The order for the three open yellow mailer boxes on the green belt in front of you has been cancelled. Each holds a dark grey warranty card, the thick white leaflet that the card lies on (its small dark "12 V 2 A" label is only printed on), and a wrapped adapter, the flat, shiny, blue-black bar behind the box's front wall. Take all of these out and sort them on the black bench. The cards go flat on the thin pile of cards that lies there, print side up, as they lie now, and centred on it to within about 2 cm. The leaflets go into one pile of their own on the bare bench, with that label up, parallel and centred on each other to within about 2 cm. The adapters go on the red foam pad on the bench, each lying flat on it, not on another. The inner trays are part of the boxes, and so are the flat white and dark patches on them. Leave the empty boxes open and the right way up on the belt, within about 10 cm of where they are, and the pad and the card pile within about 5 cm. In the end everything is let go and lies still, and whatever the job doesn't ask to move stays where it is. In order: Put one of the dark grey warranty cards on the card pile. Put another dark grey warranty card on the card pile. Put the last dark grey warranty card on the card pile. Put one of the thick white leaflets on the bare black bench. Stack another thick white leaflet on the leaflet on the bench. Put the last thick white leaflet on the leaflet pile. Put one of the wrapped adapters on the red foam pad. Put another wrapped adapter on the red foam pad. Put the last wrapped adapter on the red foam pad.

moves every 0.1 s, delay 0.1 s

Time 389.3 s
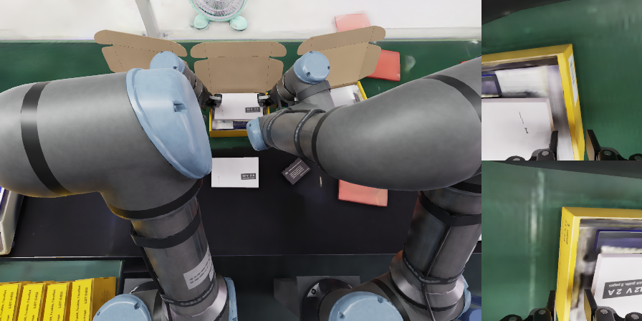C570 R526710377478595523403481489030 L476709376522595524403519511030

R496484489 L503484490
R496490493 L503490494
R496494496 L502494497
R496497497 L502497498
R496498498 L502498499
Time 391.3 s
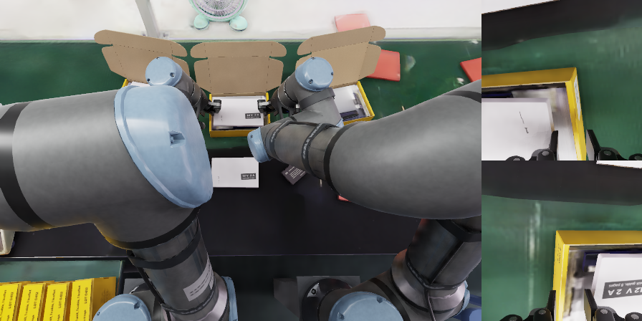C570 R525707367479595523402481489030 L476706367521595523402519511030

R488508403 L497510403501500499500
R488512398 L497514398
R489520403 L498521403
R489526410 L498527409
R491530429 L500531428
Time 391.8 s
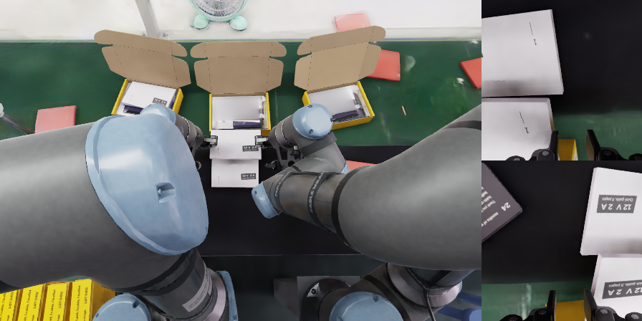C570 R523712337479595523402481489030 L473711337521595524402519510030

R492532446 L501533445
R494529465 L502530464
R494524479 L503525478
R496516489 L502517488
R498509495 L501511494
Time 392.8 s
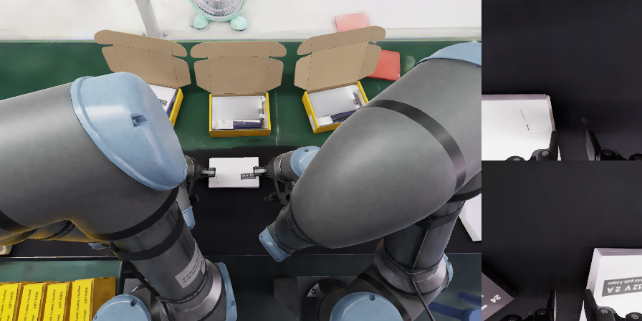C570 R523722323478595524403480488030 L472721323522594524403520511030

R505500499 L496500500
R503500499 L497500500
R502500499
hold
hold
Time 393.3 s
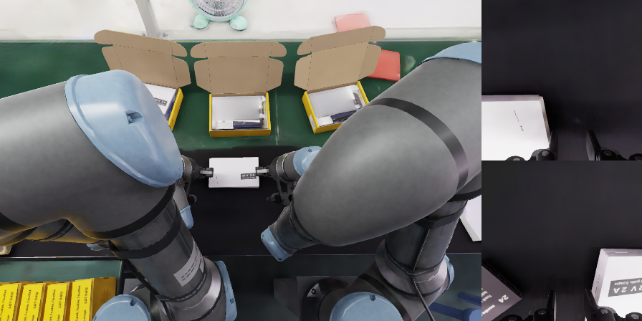C570 R524722323478595524403480488030 L471722323522595524403520511030

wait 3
R500496500 L501496500
R500492500 L501492500
R496485503 L498486503
R493480505 L494480506
R479478516501502500500 L482478519500502500500
R465476527501504500500 L470477531500503500500
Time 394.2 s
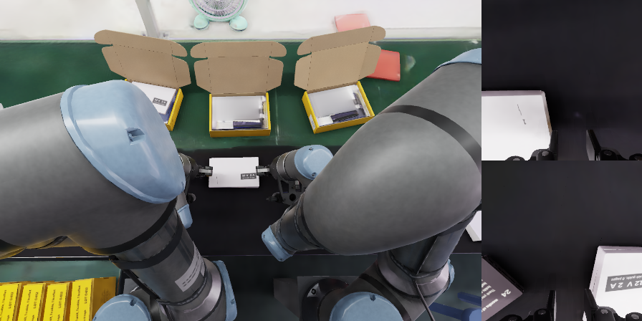C570 R524719323478595523403480488030 L470719323522594524403520511030

R446477541501506500500 L454478548500506500500
R431477552500508500500 L441479561500507500500
R420477560500509500500 L431480571500509500500
R414478565500510500500 L425480576500510500500
R410480567500511500500 L422482579500510500500
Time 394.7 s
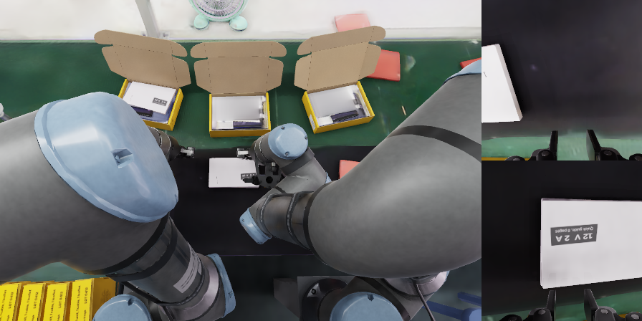C570 R508713336479595525402480495030 L456712338523594523403520517030

R409483568500511500500 L421485580500510500500
R407488569500511500500 L420489581500510500500
R407492569500511500500 L419492582500510500500
R406495569500511500500 L419496582500510500500
R406497569500511500500 L419498582500510500500
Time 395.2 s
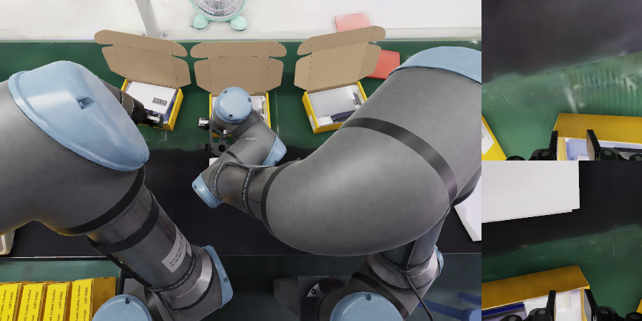C570 R478708358483595528402480507030 L430708364526594520406520528030

R411499566500511500500 L420499582499510500500
R415500563500510500500 L420500581499510500500
R430501552500509500500 L428501574499510500500
R444501541500507500500 L435501566500509500500
R462501527500505500500 L451502549500507500500
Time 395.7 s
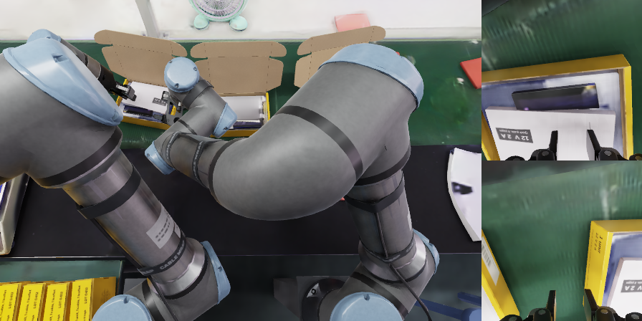C570 R455708375485595529403480516030 L408707386528594517409520536030

R477501516 L465502535500505500500
R487501508 L478502521
R493501504 L488502512
R496500502 L492502506
R497500501 L495502503
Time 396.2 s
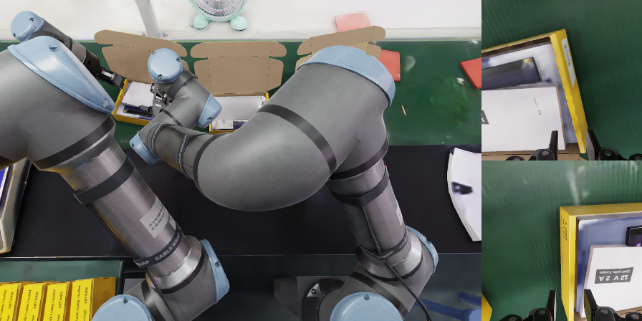C570 R448708380486595530404480520030 L398707396529594516411520541030

R500500500 L500500500
R500500500
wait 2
L499501500496499502500
L499501500492498503500
L497502500488497505500
L497504500484496506500
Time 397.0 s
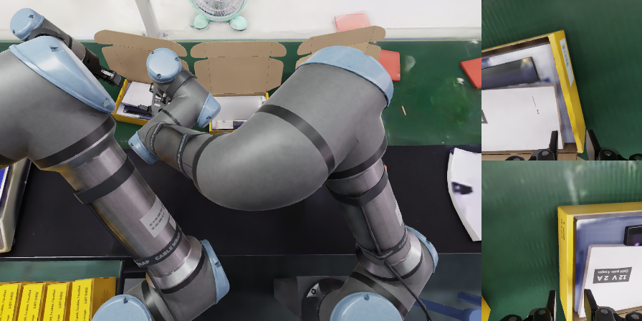C570 R448708381486595530404480520030 L398707397528595513411520540030

L498504500485496506500
L498503500487497505500
L499502500491498503500
L500502500495499502500
hold
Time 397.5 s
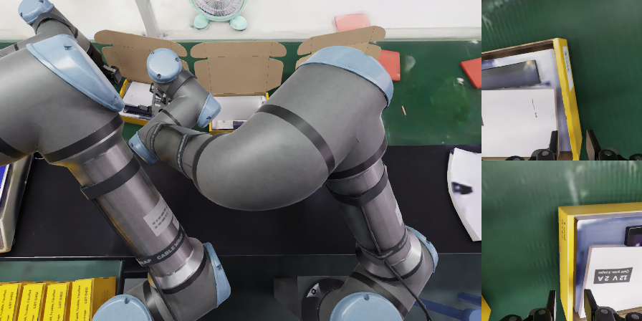C570 R448708381486595530404480520030 L397707396522597501408521534030

L500502500
L500502500
hold
hold
hold
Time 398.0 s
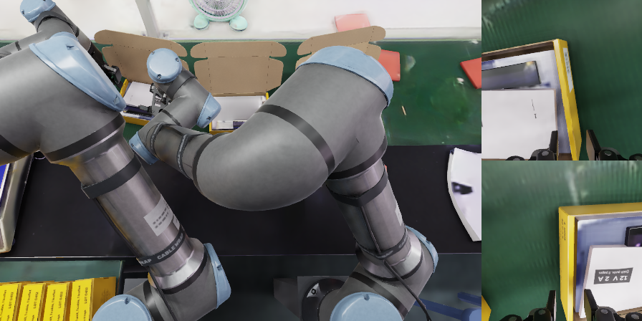C570 R448708381486595530404480520030 L397707396522598500408521533030

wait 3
R499502500 L500502500
R499505500 L500505500
R498511500 L500511500
R498517500 L500516500
R498522500 L499520500
R498524500 L499522500
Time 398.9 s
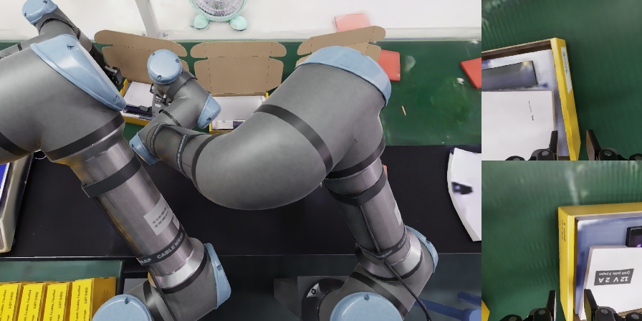C570 R448710381486594530404480520030 L397710397522598500408520534030

R498522500 L500520500
R498519500 L500517499
R498514500 L501513499
R498511500 L501509499
R496507500 L504506498
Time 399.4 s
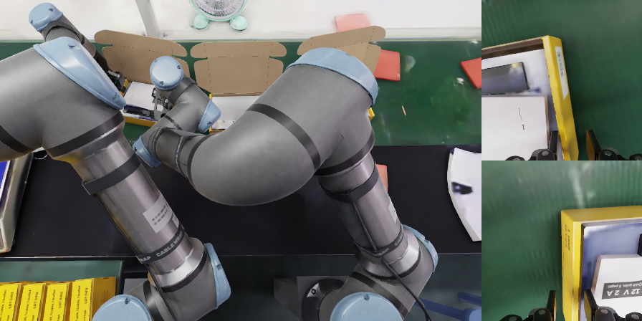C570 R447715381486594530404480520030 L397715397522598500408520534030

R494505501 L507503497
R493504501 L509502497
R493503501 L510501496
R494502501 L508499497
R495502500 L508498497
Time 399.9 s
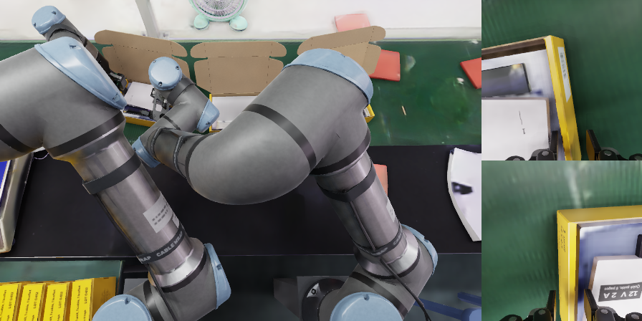C570 R446716382486594530404480520030 L398716396521598500408520533030

R496497498 L507493497
R496493497 L506488496
R497484492 L502479492
R496474487 L500471487
R496471484 L497469485
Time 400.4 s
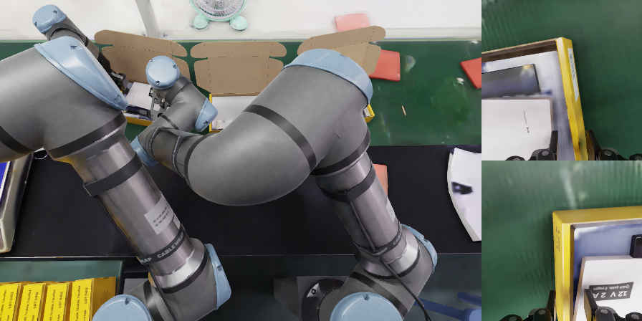C570 R445714381486594530404480520030 L400714395522598499408521534030

R496473482 L496470482
R497480485 L496477486
R498487489 L497484489
R499493493 L498490493
R499497496 L499494496
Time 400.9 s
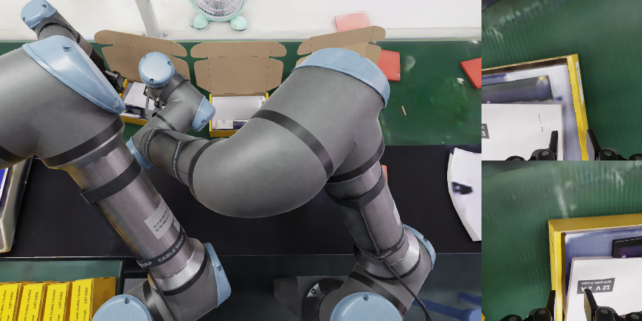C570 R444707377486594530404480520030 L399707391522598500408521534030

R499499497 L499496498
L499497499
L499497499
hold
hold
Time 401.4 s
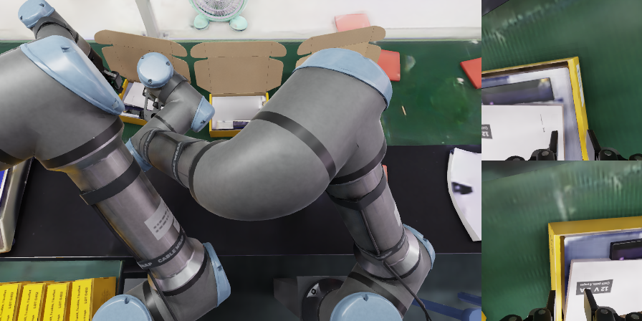C570 R444706376486595530404480520030 L399706390522598500408521534030

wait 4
R502502502 L500502502500499500500
R503503503 L500504503
R506507506 L500508508
R510510510 L500511513
R512514512 L500516516
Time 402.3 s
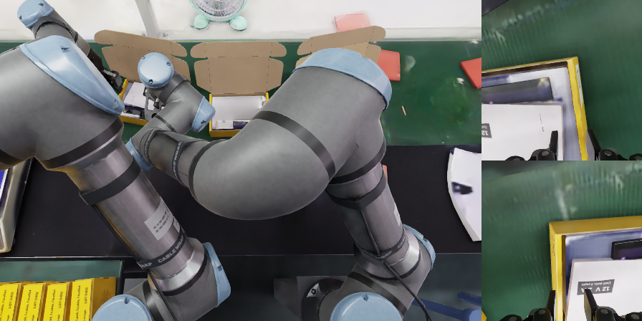C570 R444707376486595530404480520030 L398706391522598500408521533030

R513517513 L500519517
R511519511 L500521515
R510520509 L501522512
R507519506 L501520509
R505517504 L501519506
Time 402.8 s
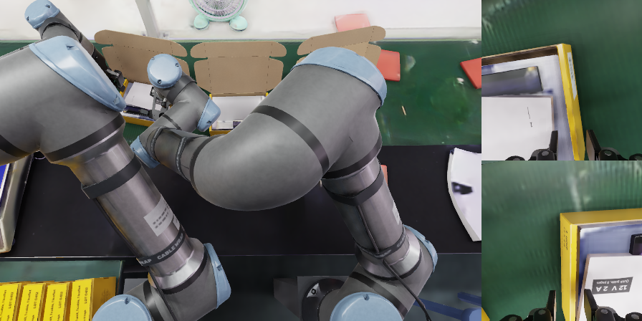C570 R448712379486595530404480520030 L398711395522598500408520533030

R504515502 L501516504
R503513501 L501514502
R502510501 L501511502
R502507500 L501509501
R501505500 L501506501
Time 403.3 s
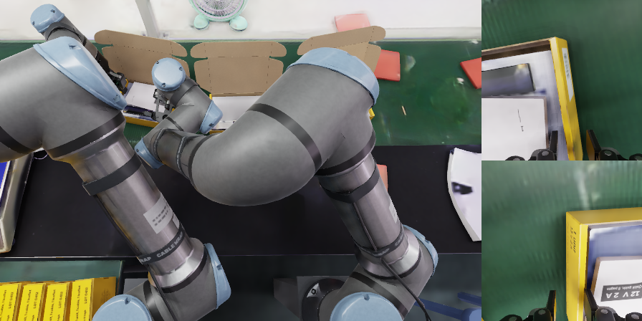C570 R448715380486594530404480520030 L398715396522598500408520533030

R501503500 L501505501
R501502500 L501503500
R501502500 L501503500
L501502500
hold
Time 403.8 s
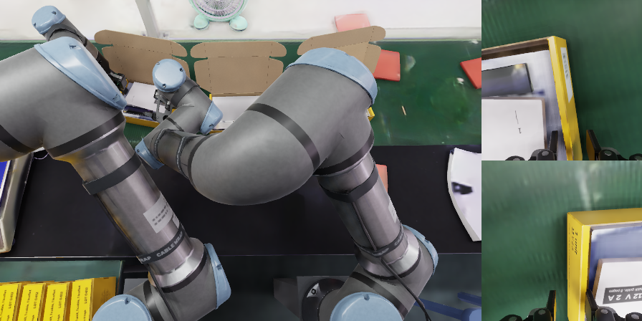C570 R448716380486594530404480520030 L398716396522598500408520533030

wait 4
R500500500 L501500500
R499500501
R496500501 L503499499
R493500502 L504499499
R491500503 L505499499
R489499504 L505498499
R489497502 L506498499
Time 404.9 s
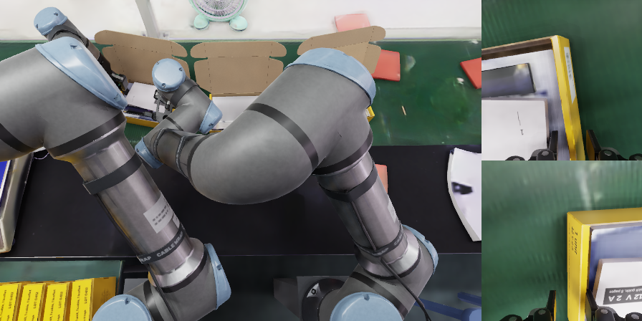C570 R448717381487595529404480520030 L399717396522598500408521533030

R489497502 L506498498
R489497502 L505499499
R489498503 L505499499
R489498503 L505500499
R489498502 L505500499
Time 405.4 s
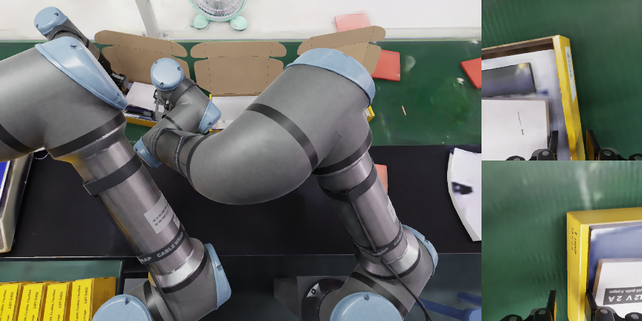C570 R448717381488595529404481520030 L399717396521598500407520532030

R500500500500500500500 L500500500500500500500
R500500500
L495500501
L495500501
L495500501
R499499500 L496499501
R499498500501499501500 L497498501
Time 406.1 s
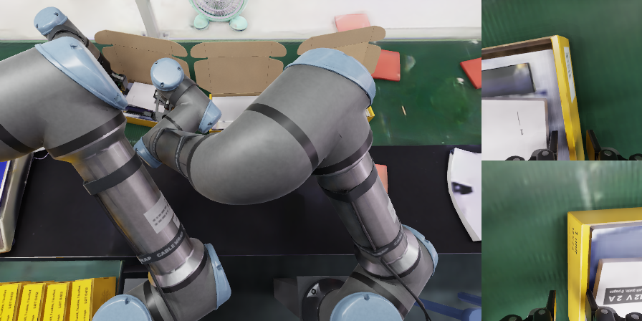C570 R449717381488595529404481520030 L399717396521598500408520532030

R499497500 L498498501499500499500
R497497500
R496497501 L501499500
R494497501 L502500499
R491498502 L503500499
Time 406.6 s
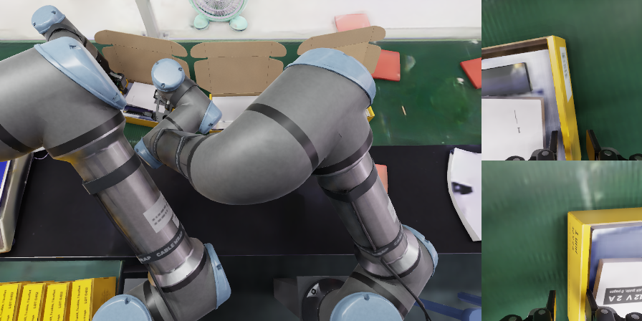C570 R449717381487595529404481520030 L398716396522598500408521532030

R489498503 L504500499
R488498503 L504500499
R489498502 L504500498
R491498501 L504500499
R492498501 L504500499
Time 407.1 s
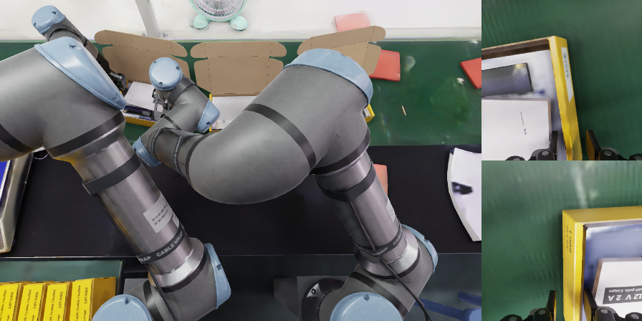C570 R447717381487595529404481520030 L398716396522598500408521532030

R492498501 L504500499
R492498500 L504500499
R492498500 L504500499
R492498500 L504500499
R492498500 L504500499
R492498500 L504500499
R492498500 L504500499
R492498500 L504500499
R492498500 L504500498
R492498500 L504500499
R492498500 L504500499
R492497500 L504500499
R493496500 L504498499
R493494500 L504496499
R493489499 L503491498
R493483498 L503485497
R493475495 L502478494
R492468493 L501473492
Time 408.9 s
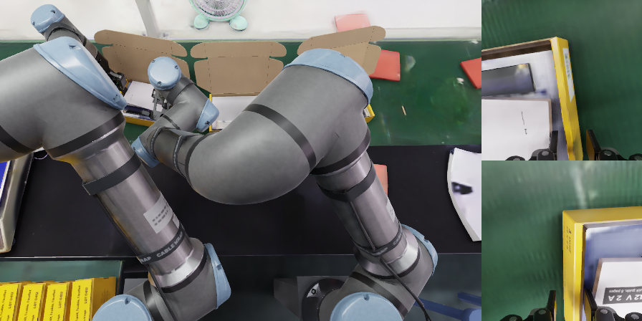C570 R447716381488595529404482520030 L398715396522598500408521532030

R492467491 L501472490
R493468490 L501474489
R493475492 L501481491
R494481494 L502487493
R494487497 L502492495
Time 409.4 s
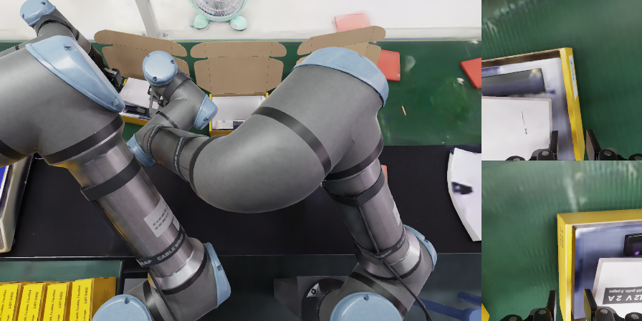C570 R446708379488595529404481520030 L398707394522598500408521532030

R494490498 L502496497
R494492499 L503497498
R495493500 L503498498
R495494500 L503499498
R495494500 L503499498
R495494500 L503500498
R495494500 L503500499
R495494500 L503500499
R495494500 L503499499
R495494500 L503499499
R495494500 L503500499
R494494500 L503500499
R501494496 L507500495
R507494492501499502500 L511500490500499500500
R522495481501497502500 L525500476500497500500
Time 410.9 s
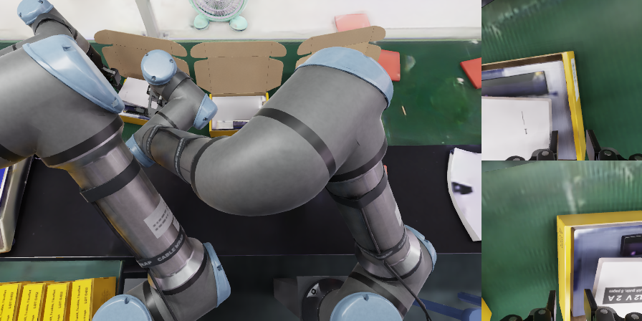C570 R447707378488595529404481520030 L398706392522598499408521532030

R536496472501495502500 L538500464500495500500
R553497460501493501500 L555501449500493500500
R565497452501491501500 L567501437500492500500
R574498445500490501500 L575502429501491500500
R579498442500490501500 L580502424501490500500
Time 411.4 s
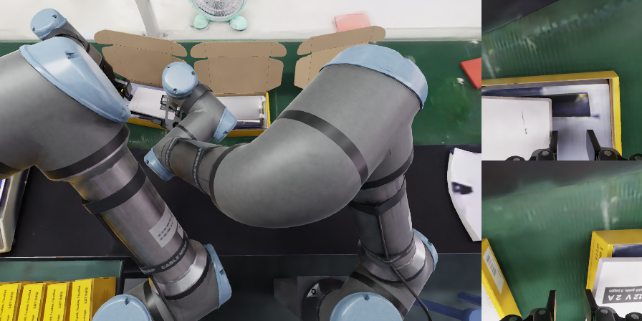C570 R459707369486595529403481515030 L410706381522598500406521527030

R581499440500490501500 L582502422501490500500
R582499439501489501500 L583502420500490500500
R582500439501489501500 L584503420500490500500
R582500439501489501500 L584504420500490500500
R582502439501489501500 L584506420500490500500
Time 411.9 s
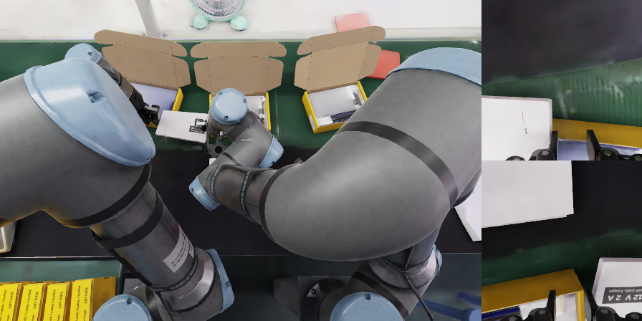C570 R484708351482595527402481504030 L434707358522598503404521517030

R582504439501490501500 L584507419500490500500
R580507440501490501500 L583510421500490500500
R578509442500490501500 L581512422500490500500
R567515449500491501500 L570518432501491500500
R557519457500492501500 L560522442501492500500
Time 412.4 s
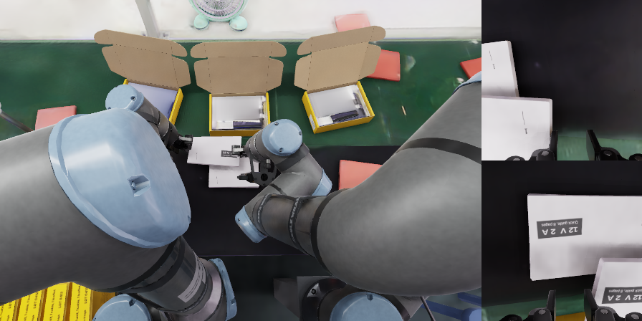C570 R512711331479595524402481493030 L461710333521598505402521506030

R539522470501495501500 L543525458501495500500
R525524480501496501500 L529526472500496500500
R514520489 L517522483
R506514495 L509517490
R504508498 L503511494
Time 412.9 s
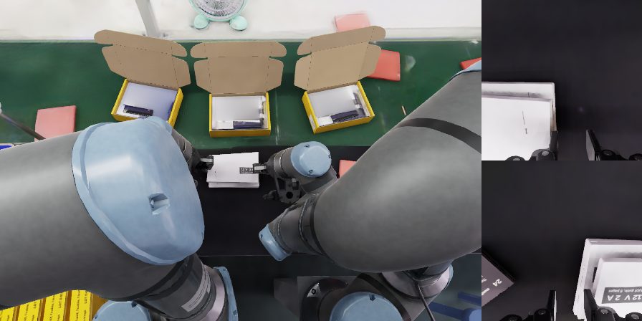C570 R522717324478595524403480488030 L471717324521598507402521501030

R503504500 L499506496
R505501500 L496503497
R506500501 L494501498
R505499501 L494501498
R503499501 L496500499
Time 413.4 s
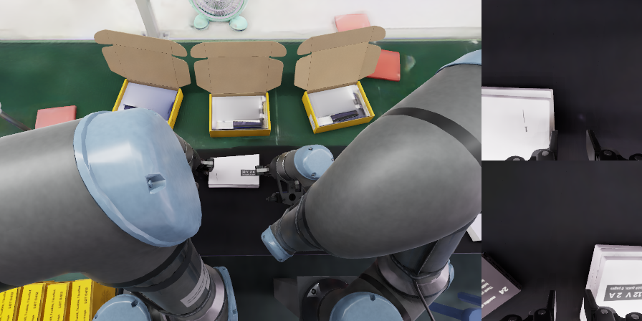C570 R524719323477595524403480487030 L471719323521598507402521501030

R501499501 L497500499
hold
R499499501
R499499501
R499499501
R499499501
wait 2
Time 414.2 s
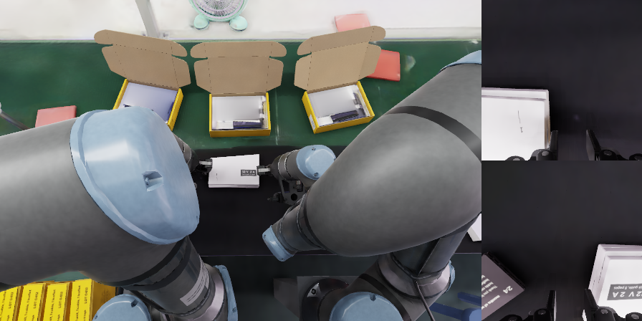C570 R525719323477594524403480487030 L470719323521598507402521501030

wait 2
R499496501 L500496500
R500492500 L500493500
R499485503499504499508 L497486503500498500508
R498480506499507499508 L494481506500496501508
R494478519496522497508 L481479519499487502508
R489477531494534496508 L469479531499479503508
R484477547490553495500 L452480547498466505500
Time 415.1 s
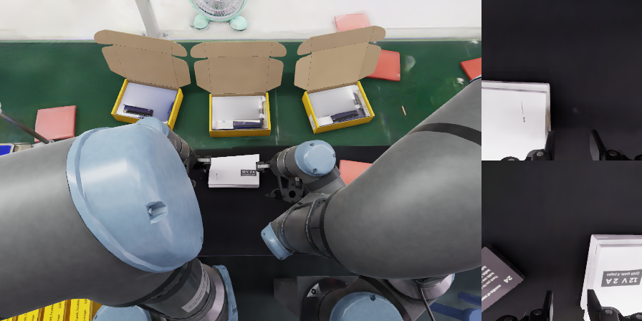C570 R524714326481595524402481498038 L467714325519598508402520495039

R479478560487567495500 L438482560497457506500
R476477569484578497500 L428483569495450506500
R474477574483585498500 L422484574494446506500
R473477576483586501500 L419484577493444505500
R474479575483586503500 L417484578492443505500
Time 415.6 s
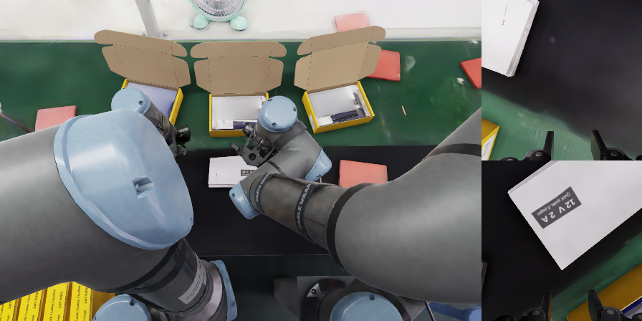C570 R517709343498599517422488561038 L450709342510599510412513454039

R477482566485575505500 L417485579492442504500
R480484557488565506500 L417485579491442503500
R486489540491546504500 L423486572492447502500
R491493527494531503500 L430488566492451502500
R495497515497518502500 L446491550494462501500
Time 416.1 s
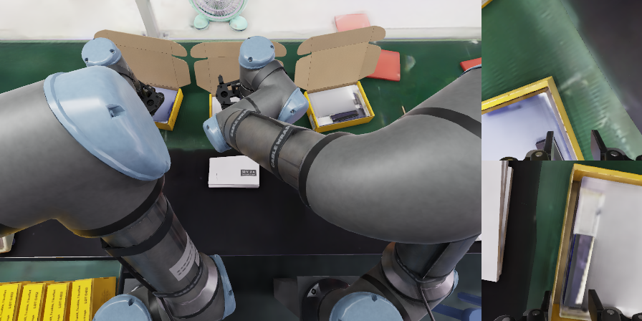C570 R510703362501600502484498599038 L425704365501600505453505412039

R498499508498509501500 L460494537495472501500
R499500504499505500500 L475496523497483500500
L485499513498490500500
L492500507499495500500
L496501503
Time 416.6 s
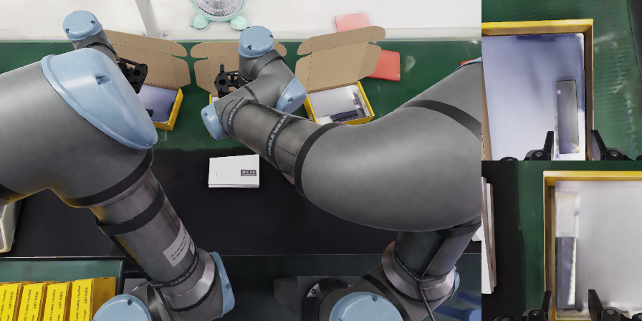C570 R509702365500600500496500600038 L414702376500600500479500402039

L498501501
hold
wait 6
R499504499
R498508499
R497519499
